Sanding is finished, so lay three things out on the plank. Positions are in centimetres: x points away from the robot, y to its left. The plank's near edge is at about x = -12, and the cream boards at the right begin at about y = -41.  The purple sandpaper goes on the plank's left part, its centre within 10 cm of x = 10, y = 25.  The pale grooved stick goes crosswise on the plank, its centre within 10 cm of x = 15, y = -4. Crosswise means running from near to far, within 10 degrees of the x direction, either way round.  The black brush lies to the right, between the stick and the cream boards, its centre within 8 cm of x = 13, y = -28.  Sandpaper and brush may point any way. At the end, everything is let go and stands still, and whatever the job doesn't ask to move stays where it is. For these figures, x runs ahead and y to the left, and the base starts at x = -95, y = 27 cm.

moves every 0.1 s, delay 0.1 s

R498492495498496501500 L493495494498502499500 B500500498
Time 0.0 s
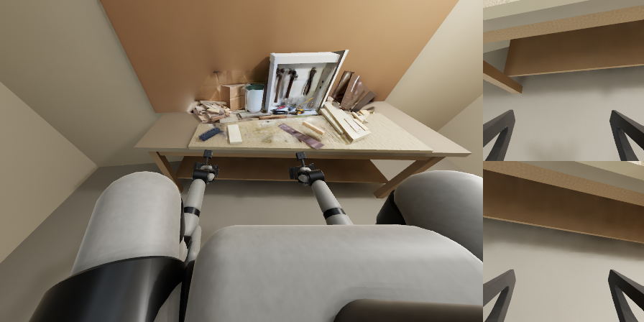C545 R586656381513566574598478503089e578601264 L449652385490564576598521496089e455601266

R498483490496493501500 L489490488496505498500
R498470485493488502500 L476480481494507498500
R496468478491485503500 L470476476492509498500
R497465476490484503500 L467475472491510498500
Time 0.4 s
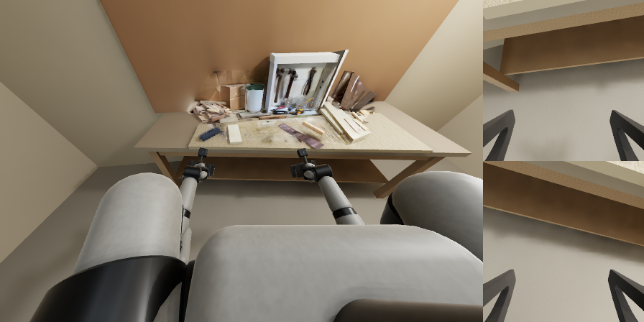C545 R582645377498573569597484520089e586598261 L442645379498569572598516487089e447599262

R498465476490484503500 L467474471490510498500
R500463477490484503500 L468475470490511497500
R498459480491483502500 L468474470490511497500
R498460482492485502500 L468475470490511498500
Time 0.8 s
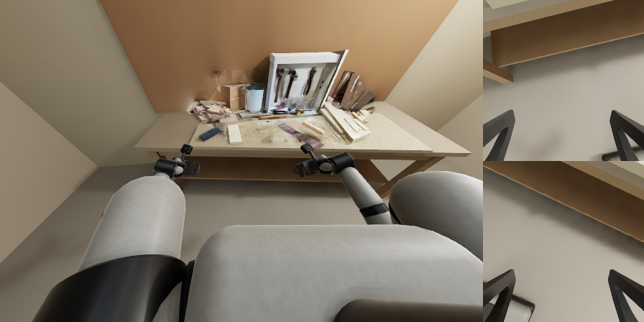C545 R579632366477581554590496544089e600589259 L428634369511577562596509472089e431590255

R499463483493486502500 L469475470490511498500
R502479490496492500500 L478482477492508498500
R504492497 L488491485495505499500
R502499500 L497498490496504499500
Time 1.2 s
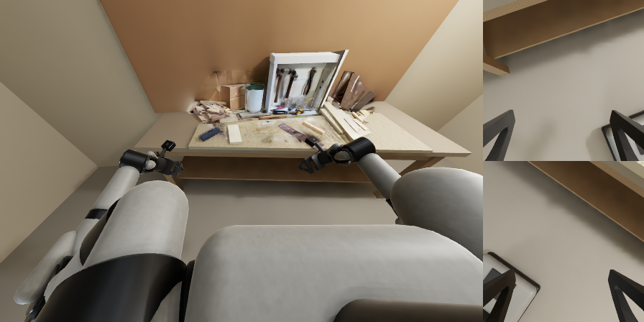C545 R579622362470584546583500555089e609581260 L417625361518582554592504462089e421581251

L498500491496503499500
L496496494498502499500
L496496494498502499500
L496497494498502499500
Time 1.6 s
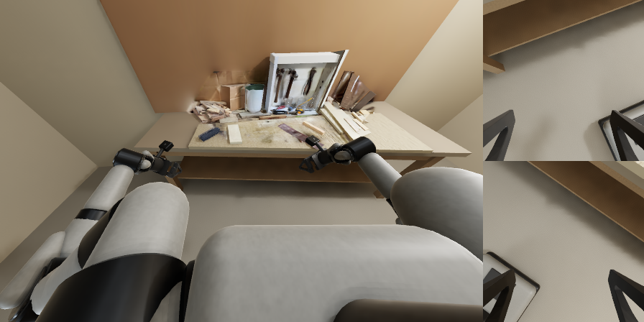C545 R579622362470584545583500555089e609580260 L416623359521583551591502459089e419579250

L497498493498502499500
L497498495
L500500497
L502502498
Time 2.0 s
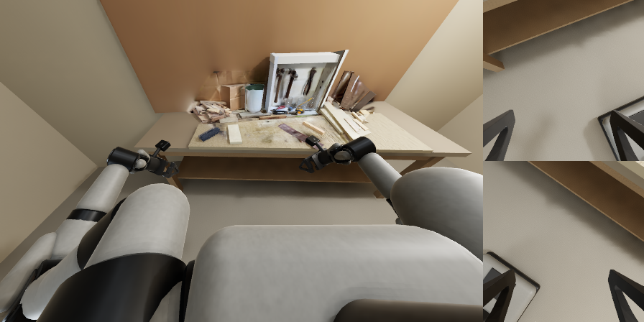C545 R579622362470584545583500555089e609580260 L414622357521584550591501459089e418577250

L502502498
L502502498
L502501499
hold
hold
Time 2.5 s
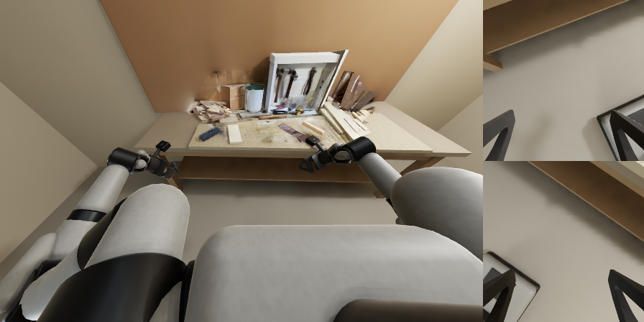C545 R579622362470584545583500555089e609580260 L415623357522584549591501458089e418577250

B505498500
B509496500
B514494500
B517493500
B518492500
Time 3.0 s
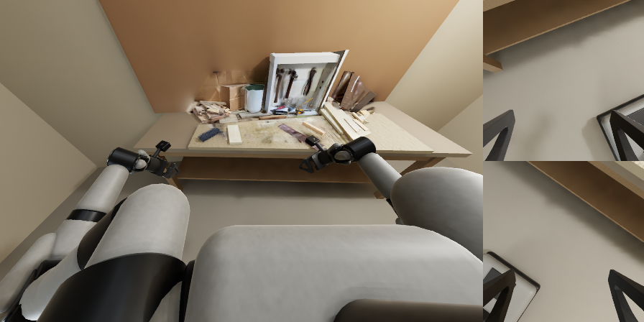C545 R580622363470584545583500555089e609580261 L415623358522584549591501458089e418577251

B518492500
B518492500
B518492500
B517492500
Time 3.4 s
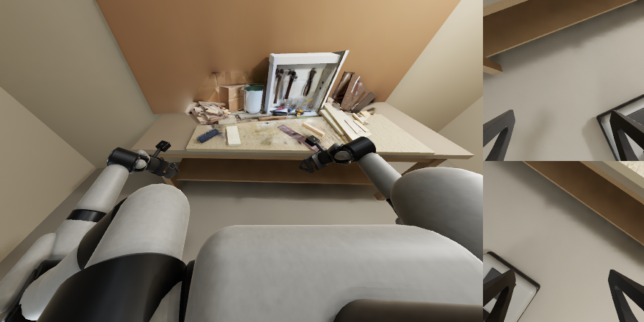C546 R580623366470584545583500556089e610581264 L416624359522584549591501459089e420578252

B517492500
B517492500
B518492500
B518492500
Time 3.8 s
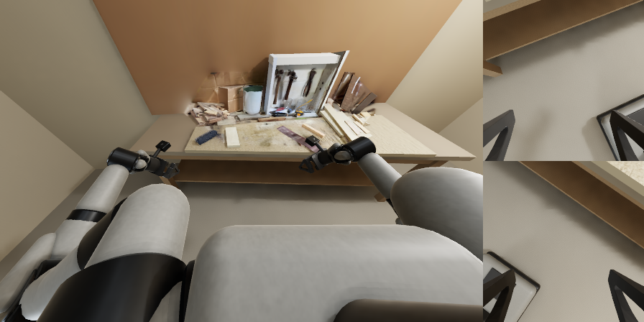C546 R578624364470584545583500556089e608582262 L413625358522584549591501458089e417579251

B518492500
B518492500
B518492500
B518492500
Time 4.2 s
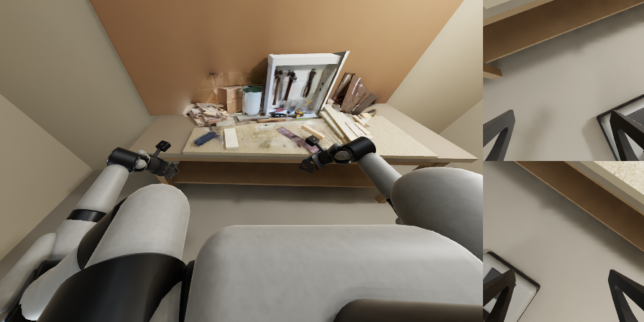C546 R580625367470584545583500556089e611583266 L416626360521584549591501459089e420580253

B518492500
B517492500
B517492500
B517492500
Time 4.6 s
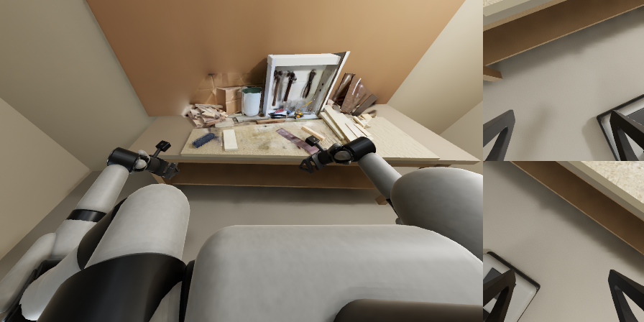C546 R578625364471584546584500554089e607583261 L414626360523584549590501457089e416580253

B518492500
B518492500
B518492500
B518492500
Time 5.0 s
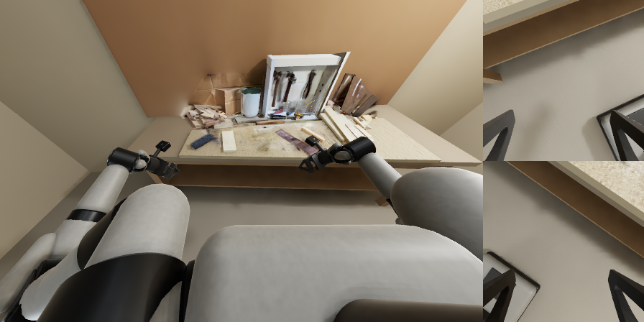C546 R580625370470584545583500556089e610583268 L416625363522584549591501459089e419580256

B518493500
B518493500
B518492500
B517492500
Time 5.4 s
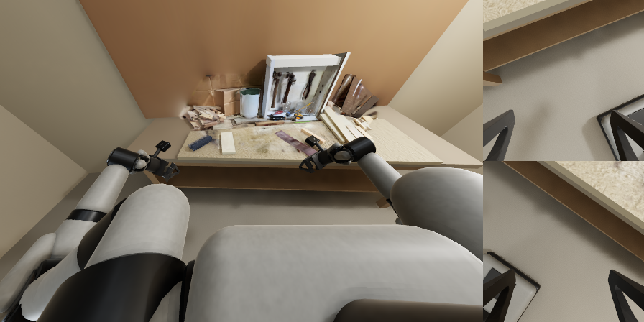C546 R579624367470584545583500556089e609582265 L415625360522584549591501459089e418579253

B517492500
B517492500
B518492500
B518492500
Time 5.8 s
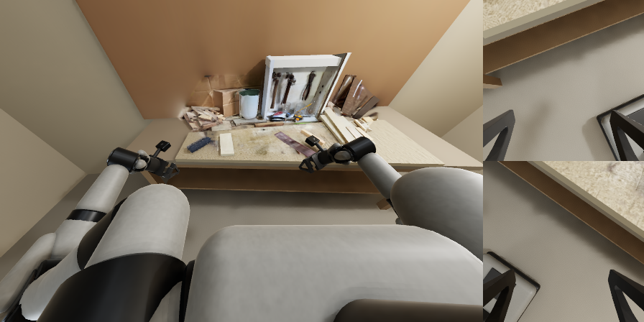C546 R580625364470584545583500556089e610583263 L415626357522584549591501459089e419580250

B518492500
B518492500
B518492500
B518492500
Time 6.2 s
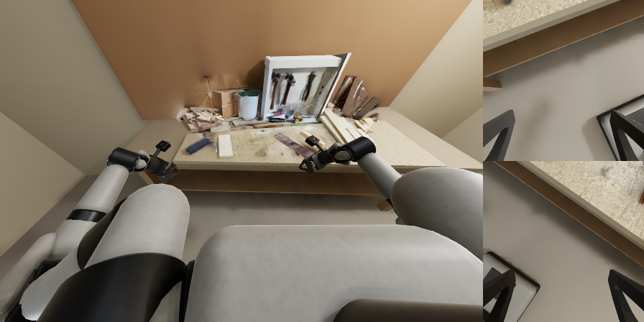C546 R584624365470584545583500556089e614582263 L419625359522584549591501459089e423579252

B517492500
B517492500
B517492500
B518492500
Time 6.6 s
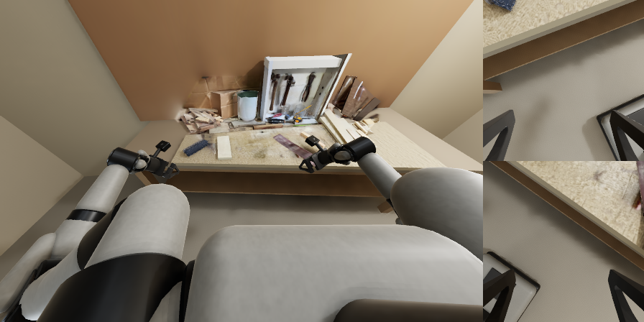C547 R581626360470584545583500556089e612584259 L416627353522584549591501459089e421581246

B518492500
B518492500
B518492500
B518492500
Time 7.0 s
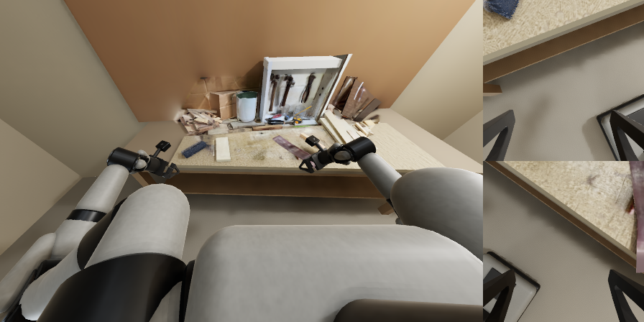C547 R584623358470584545583500556089e614581256 L419624351522584549591501459089e423578244

B518492500
B517492500
B517492500
B517493500
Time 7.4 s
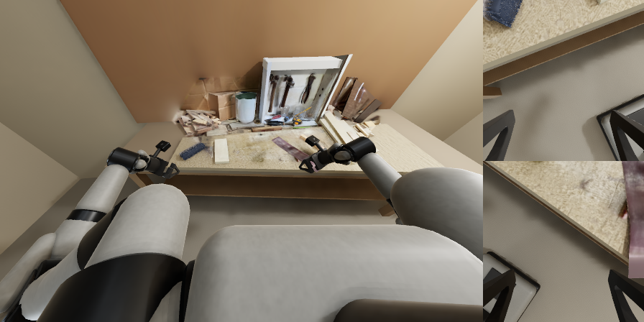C546 R580625366470584545583500556089e610584264 L415626359522584549591501459089e419581252

B518493500
B518493500
B518492500
B518492500
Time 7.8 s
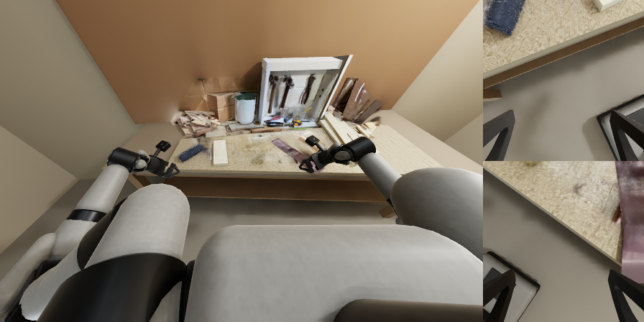C545 R578622366470584545583500555089e607580264 L413623360522584549591501458089e416577253

B518492500
B518492500
B518492500
B517492500
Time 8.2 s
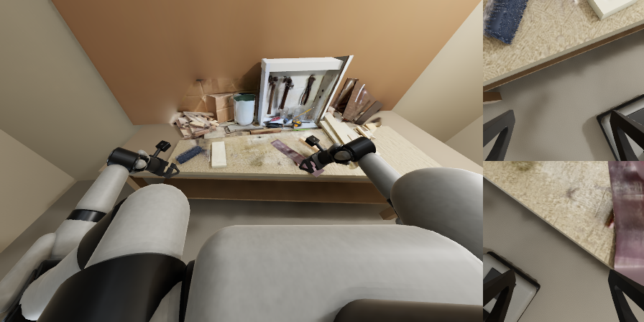C547 R579626363470584545583500555089e608584260 L414626358522584549591501458089e417581250

B517492500
B517492500
B518492500
B518492500
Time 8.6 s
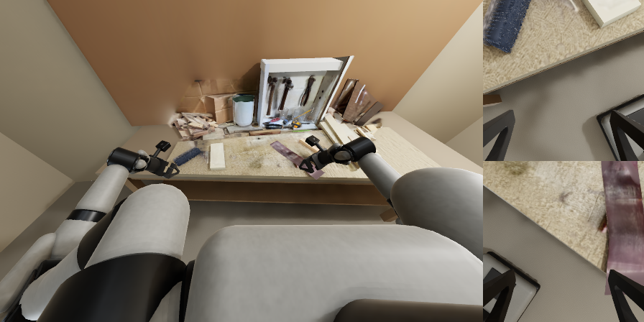C546 R583625364469584545583500556089e614583263 L419626356521584549591501460089e424580249

B518492500
B518492500
B518492500
B518492500
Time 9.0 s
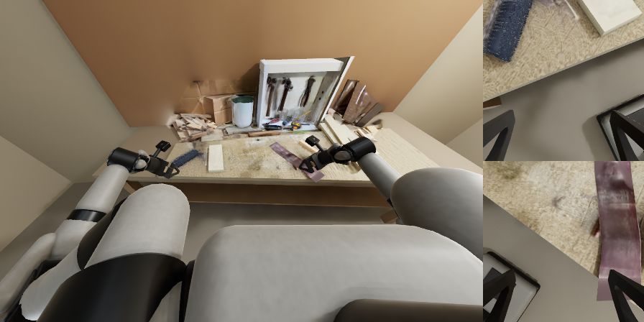C546 R579624365469584545582500557089e610583264 L415625357521584549591501460089e419580250

B518492500
B517492500
B517492500
B517492500
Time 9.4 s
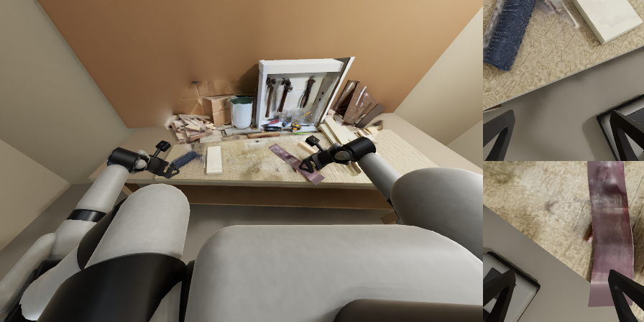C547 R576626361470584545583500555089e605584259 L411626355522584549591501458089e414581248

B518492500
B518492500
B518492500
B518492500
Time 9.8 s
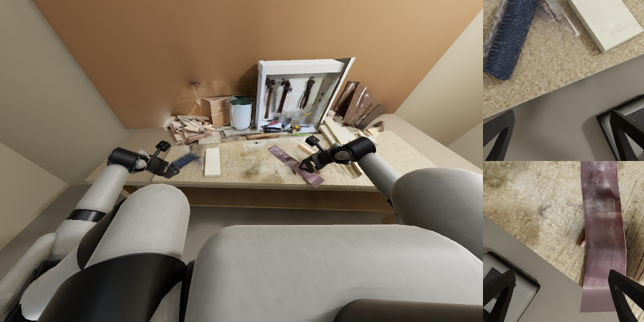C546 R578622362470584545583500555089e608580260 L414623357522584549591501458089e417577249

B518492500
B518492500
B518492500
B517492500
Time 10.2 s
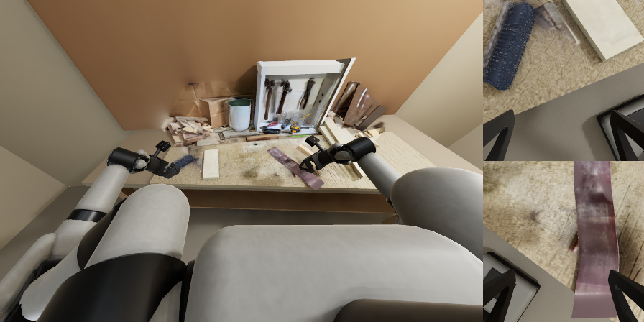C546 R579621365470584545583500556089e608580263 L414622359522584549591501459089e418577252

B517492500
B517492500
B518493500
B518493500
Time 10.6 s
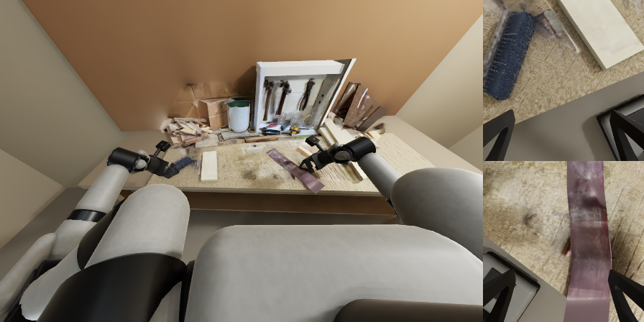C546 R581624365470584545583500556089e611583263 L416625358522584549591501459089e420579251

B518492500
B518492500
B518492500
B518492500
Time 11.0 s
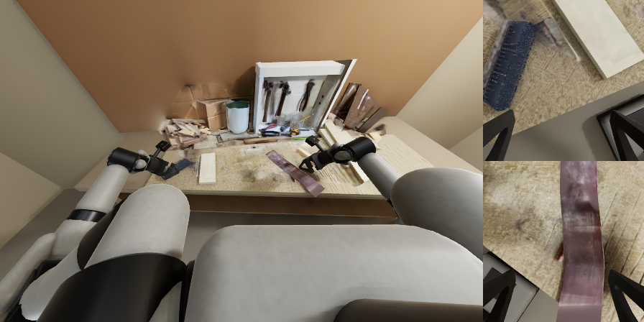C547 R579626363470584545583500556089e609584261 L415627356522584549591501459089e418581249

B517492500
B517492500
B517492500
B518492500
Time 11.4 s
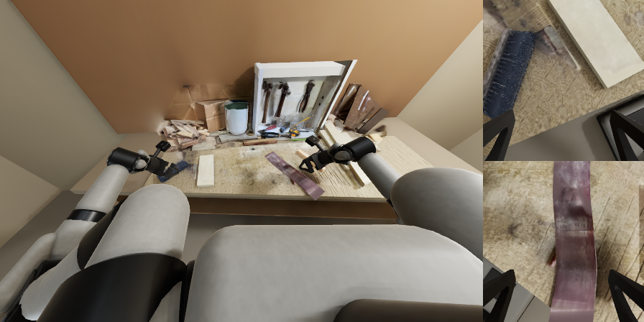C546 R579625360469584545583500556089e610584258 L415626352521584549591501459089e419581245

B518492500
B518492500
B518492500
B518492500
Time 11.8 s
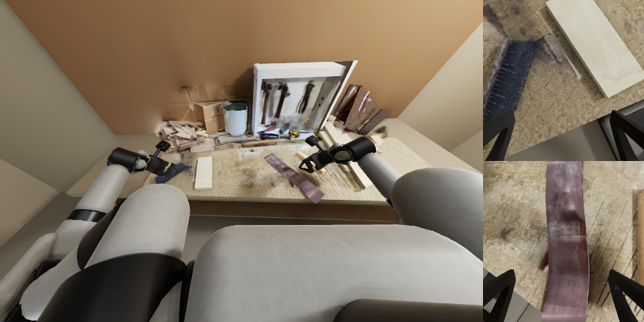C546 R579623365470584545583500556089e610581263 L415624357521584549591501459089e419578250

B518492500
B518492500
B517492500
B517492500
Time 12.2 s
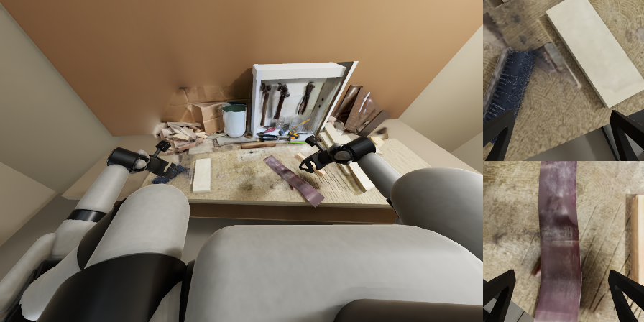C546 R578625365470584545583500556089e608583263 L413626358522584549591501459089e417580251

B517492500
B518492500
B518493500
B518493500
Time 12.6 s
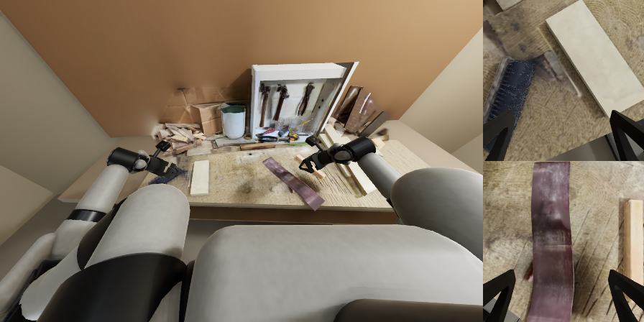C546 R578625366469584545582500557089e609583265 L414626358521584550592501460089e418580251

B518492500
B513494500
B508496500
hold
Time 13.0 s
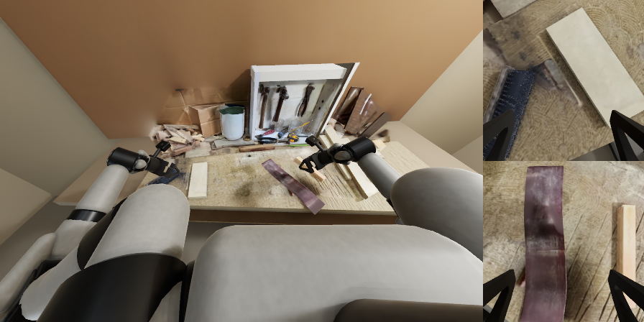C546 R579623366469584544582500557089e611582264 L415624357521584550592501460089e421579249

hold
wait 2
R500505490500500498500
R501510481501500495500
R502519470500500493500
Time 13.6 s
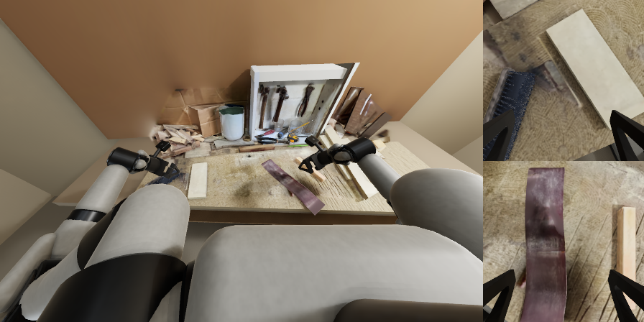C546 R578623363470584546581497558089e611583261 L415624356521584550592501460089e420579249

R504523465499501491500
R504520468499501492500
R503519469499500492500
R505520468500501491500e505498474
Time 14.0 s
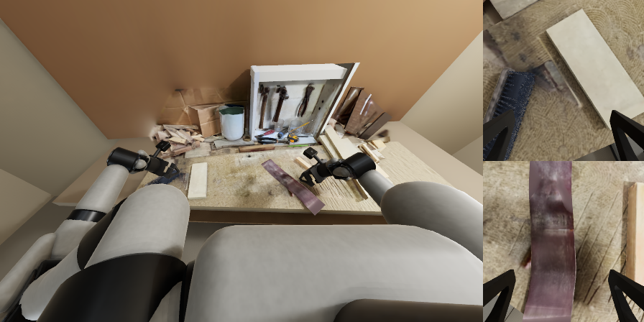C546 R579630351480586546581488558089e612585251 L415624356521584550592501460089e420579249

R503521466500500492500e505497474
R502524466499500492500
R502524468500500492500
R501522470500499493500
